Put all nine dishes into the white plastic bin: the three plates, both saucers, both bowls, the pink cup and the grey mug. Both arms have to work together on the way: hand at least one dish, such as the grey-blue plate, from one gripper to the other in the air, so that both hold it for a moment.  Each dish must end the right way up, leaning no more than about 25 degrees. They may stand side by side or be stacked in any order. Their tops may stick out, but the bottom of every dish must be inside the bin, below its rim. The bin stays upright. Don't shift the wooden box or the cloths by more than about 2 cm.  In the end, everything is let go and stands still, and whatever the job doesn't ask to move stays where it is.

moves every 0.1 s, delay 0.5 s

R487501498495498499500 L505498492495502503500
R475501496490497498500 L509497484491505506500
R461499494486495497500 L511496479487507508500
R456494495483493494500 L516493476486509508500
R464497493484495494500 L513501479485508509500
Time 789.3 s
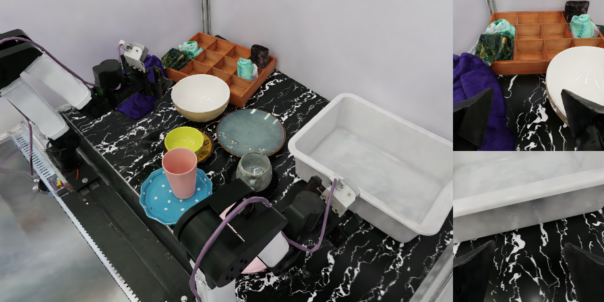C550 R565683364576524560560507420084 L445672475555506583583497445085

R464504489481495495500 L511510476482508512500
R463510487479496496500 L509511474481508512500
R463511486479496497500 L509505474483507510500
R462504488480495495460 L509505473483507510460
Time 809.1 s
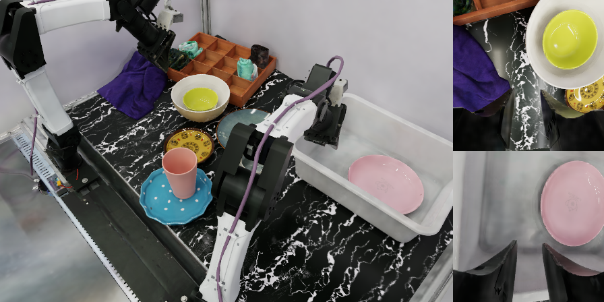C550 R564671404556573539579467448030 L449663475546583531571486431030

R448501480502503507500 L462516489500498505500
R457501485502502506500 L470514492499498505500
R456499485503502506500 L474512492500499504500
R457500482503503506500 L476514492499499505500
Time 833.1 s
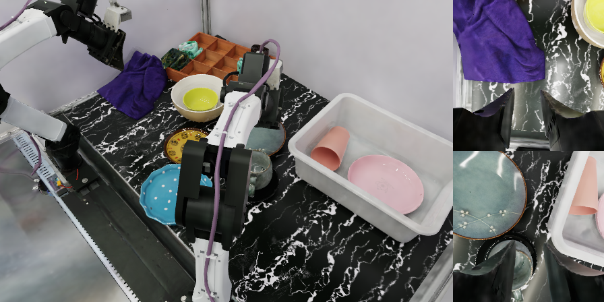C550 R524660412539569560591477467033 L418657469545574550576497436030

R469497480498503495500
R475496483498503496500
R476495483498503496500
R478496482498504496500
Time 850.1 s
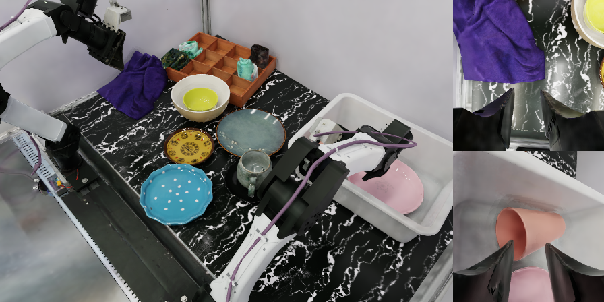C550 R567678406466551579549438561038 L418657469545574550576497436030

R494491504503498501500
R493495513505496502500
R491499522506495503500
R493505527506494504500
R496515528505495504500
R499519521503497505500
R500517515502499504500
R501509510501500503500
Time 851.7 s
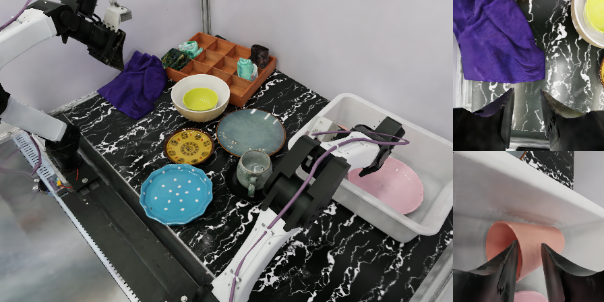C550 R567682415461545580546434559019 L418657469545574550576497436030

R491499498494500509491
R494489501495500508491
R496483503495500508492
R499482503495500507493
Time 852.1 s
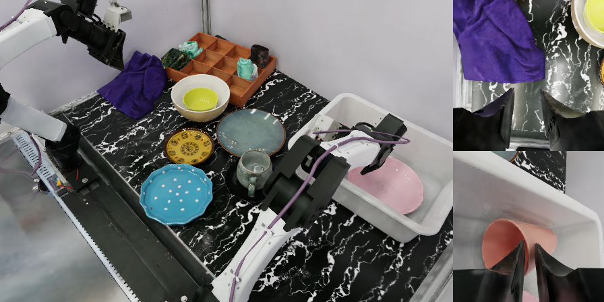C550 R567680416462544581544431558010 L418657469545574550576497436030

R501483502496500506500
R505483500496500505500
R509479499498501504500
R511479498498500503497
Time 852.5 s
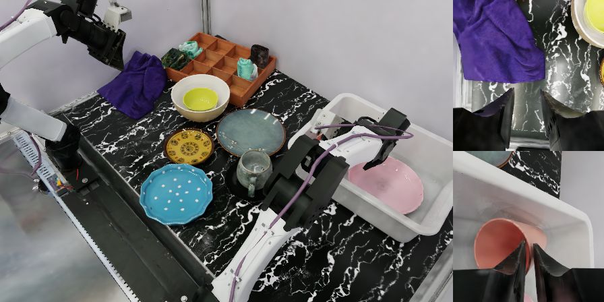C550 R569675418462543582543430557006 L418657469545574550576497436030

R508484497498500503497
R505494494498500504497
R502503492497500505497
R501507491497500504497
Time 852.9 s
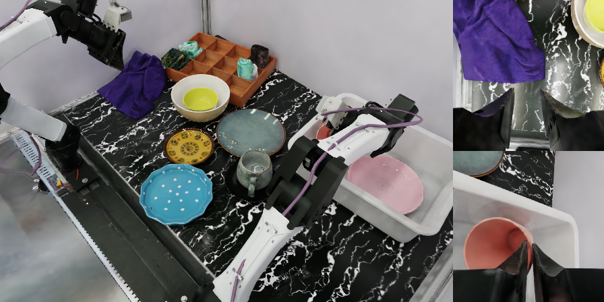C550 R570668420461544581545432558004 L418657469545574550576497436030

R503504494
R503503494
R504501495
R504501496
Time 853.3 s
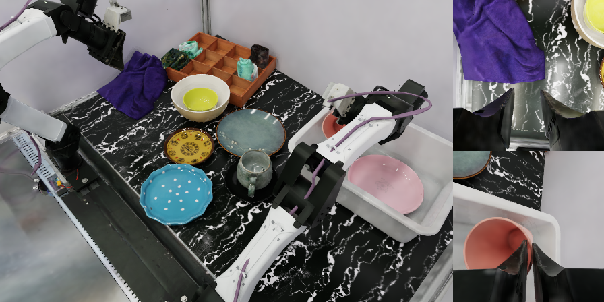C550 R573661421461544581544432558004 L418657469545574550576497436030

R504501496
R505501495
R504501496
R504501496
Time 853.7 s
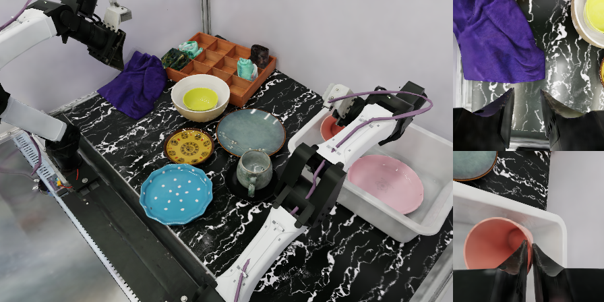C550 R572662420460545580546434560004 L418657469545574550576497436030

R505501496
R505501496
R505501496
R505500496
R505500496
R504501496
R503501497
R503501497
R502501498
R502500498
R502501497
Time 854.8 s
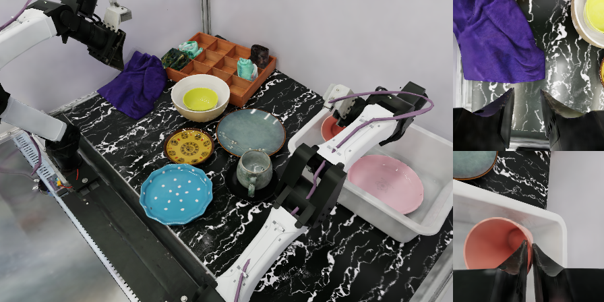C550 R572662420460545580546434560004 L418657469545574550576497436030

R502501497
R502501498
R502501498
R501498498496506503497
R499496497492512504497
R498497495487517507497
R498491494486521507497
R499480495488522505497
R497481495488523506497
R498483494488525507497
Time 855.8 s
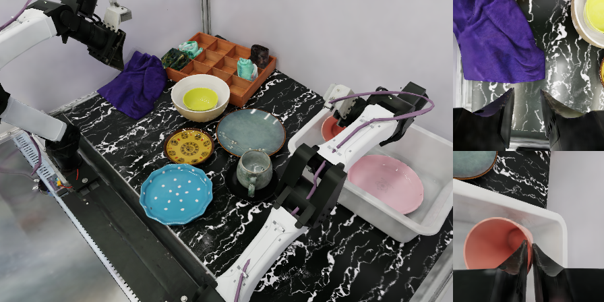C550 R572663420461546580547436560004 L418657469545574550576497436030

R500488493488526508497
R501490493489528508497
R502489493490529508497
R503487494491529507497
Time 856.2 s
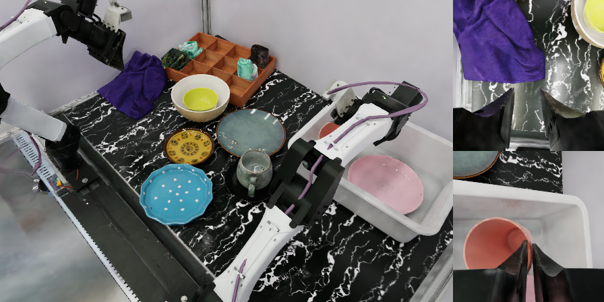C550 R572666417470555578563450560004 L418657469545574550576497436030

R504484495493530506497
R505484496495530506497
R506485496496531506497
R508484498497531506497
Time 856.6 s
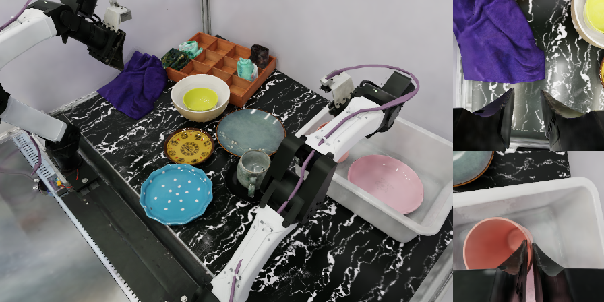C550 R571666415481563575579464550004 L418657469545574550576497436030

R510484499498532505497
R512490503499532505497
R516494506500533504497
R518492508502533503497
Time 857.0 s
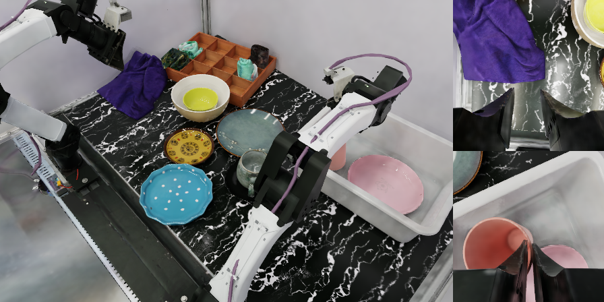C550 R570666413493570571592476532004 L418657469545574550576497436030

R519492509503533503497
R520492510504533503497
R521492512505533502497
R523494513506534502497
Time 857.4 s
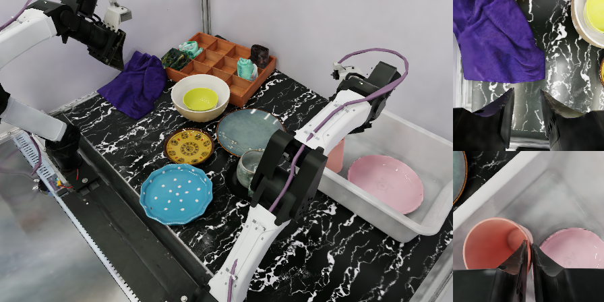C550 R572667413505575566599486508004 L418657469545574550576497436030

R523496513507534502497
R524495512508534502497
R524494511509533501497
R524492511510533500497
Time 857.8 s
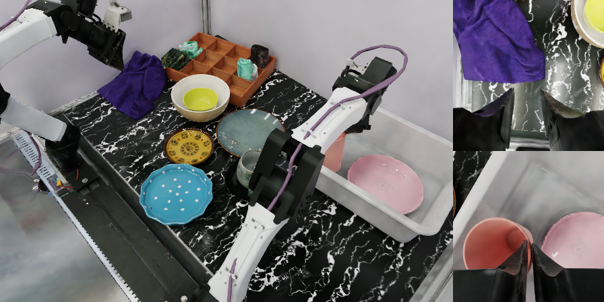C550 R575666413518576562598491482004 L418657469545574550576497436030

R524491512511532499497
R520490512510525498497
R519489512510523498497
R519489511510522497497
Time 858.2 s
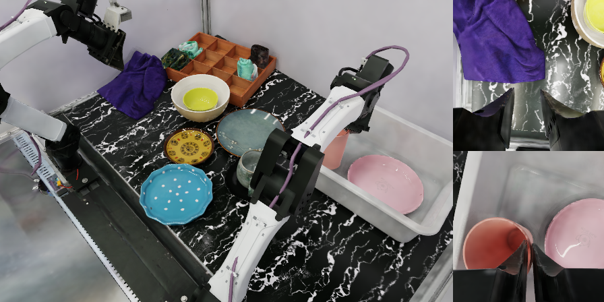C550 R579668415531577556589497455004 L418657469545574550576497436030

R519488510510522497497
R518488510510523497497
R519487510511524497497
R517487509511522496497
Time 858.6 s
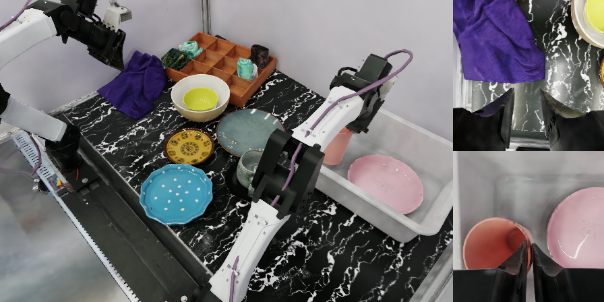C550 R582669416540576551576503435004 L418657469545574550576497436030

R514489507508517496497
R512490507507512495497
R510490507505508495497
R509490507505506495497
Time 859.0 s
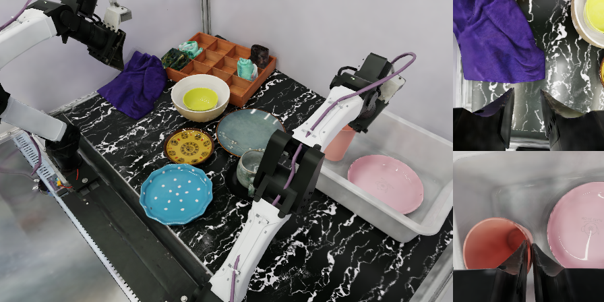C550 R586668418547574547564508424004 L418657469545574550576497436030

R509491507504506495497
R509491507504505495497
R509491507504505494497
R508491507504505494497
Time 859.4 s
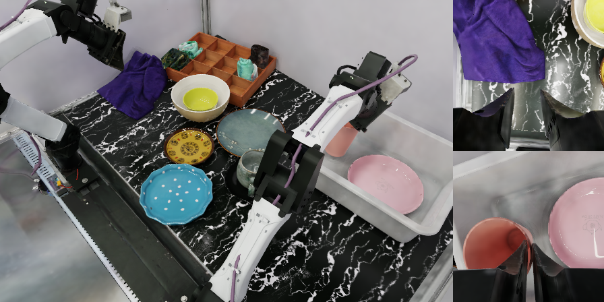C550 R587667418552573544554511417004 L418657469545574550576497436030

R508491506503505494497
R508491506503504495497
R507491506503504495497
R507491506504504495497
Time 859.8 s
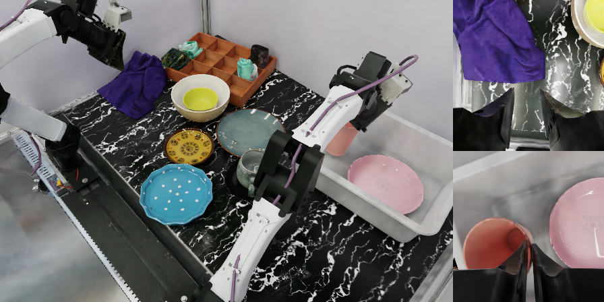C550 R588667418553573544553512416004 L418657469545574550576497436030

R507491506503504495497
R507492506503504495497
R507492506503504495497
R507491506503504495497
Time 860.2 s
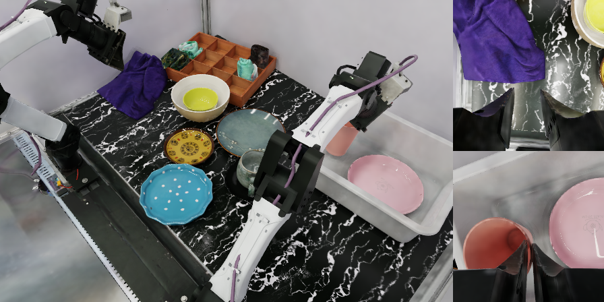C550 R588667418553573544553512416004 L418657469545574550576497436030

R507491506503504495497
R507491506503504495497
R507491506503504495497
R507491506503504495497
R507492505503504495497
R506493505503503496497
R505495503503502497497
R504497501
R503498501
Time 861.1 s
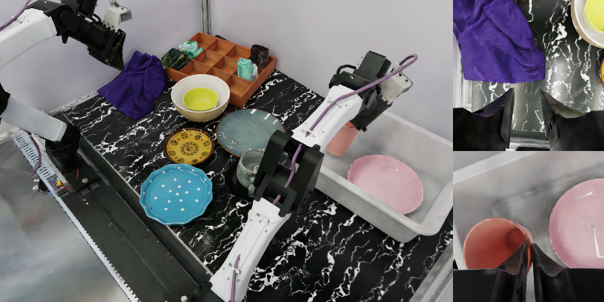C550 R588667418554572543552512416004 L418657469545574550576497436030

R502499500
hold
hold
hold
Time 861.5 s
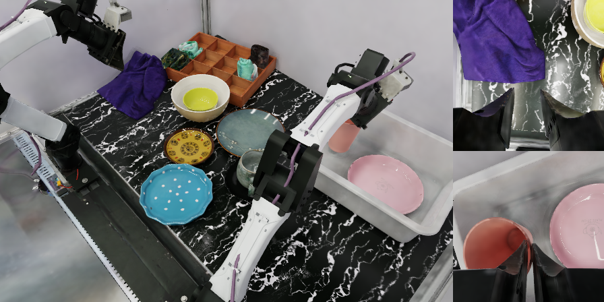C550 R589666420557570544551512415004 L418657469545574550576497436030

R501510500498500499497
R500520501495499498497
R499526500494499498497
R497528499494498499497
R498525498495498500497
R499520496496498500497
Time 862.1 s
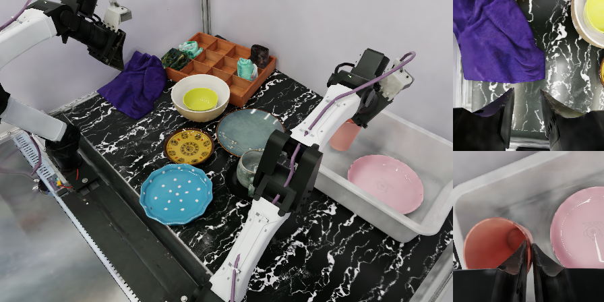C550 R590665420558569544551512415004 L418657469545574550576497436030

R500515496496498500497
R498518494495498501497
R496517492494498502497
R496517492494498502497
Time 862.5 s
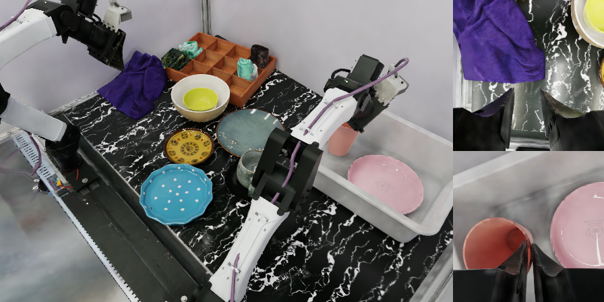C550 R589671421558570542550509414004 L418657469545574550576497436030

R495517491494498502516
R495517491494498502516
R494517491493498503514
R496508493495498502500
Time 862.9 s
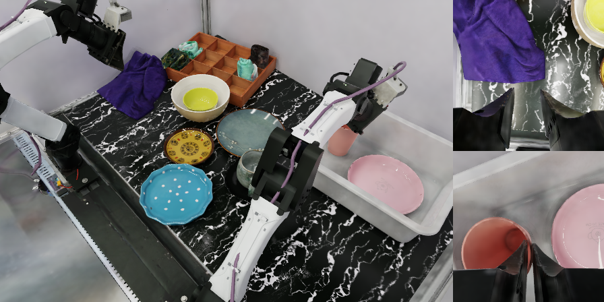C550 R590672421559569542550509414004 L418657469545574550576497436030

R496505494496498501500
R496505494496498501500
R496505494496498501500
R496499492495498502500
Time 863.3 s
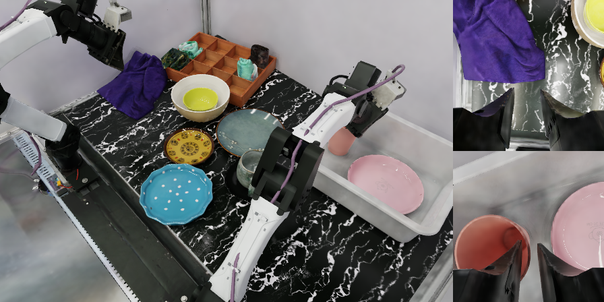C550 R590675421559569542550509414018 L418657469545574550576497436030

R495494491494498502500
R495476491497499500500
R496460492500499497500
R496461491501500496500
R495461490502500494500
R494458489504501492500
R493460489504501492500
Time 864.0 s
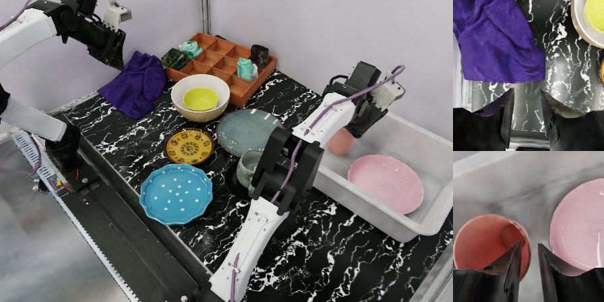C550 R589674420558570541550508414019 L418657469545574550576497436030

R496470493503500493500
R499479497502500495500
R500490497501500497500
R499496496
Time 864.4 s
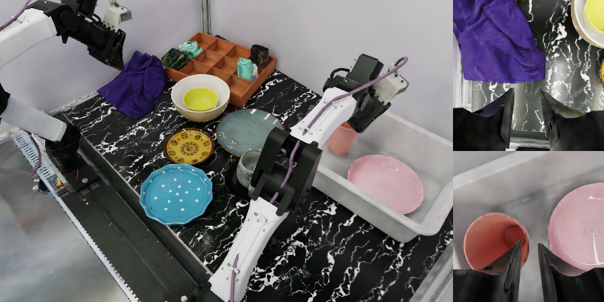C550 R589668419560569541550508414019 L418657469545574550576497436030

R499496496
R499492496
R499491497
R499491496
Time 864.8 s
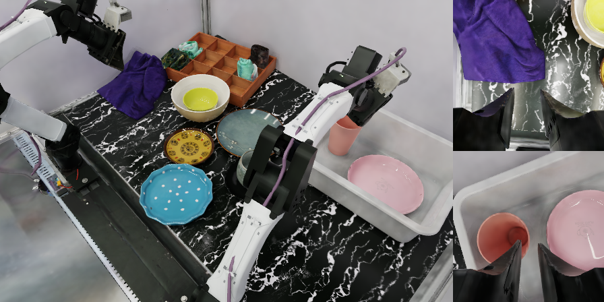C550 R588660418564563544550509414019 L418657469545574550576497436030

R499492496
R499492496
R499492496
R499491496
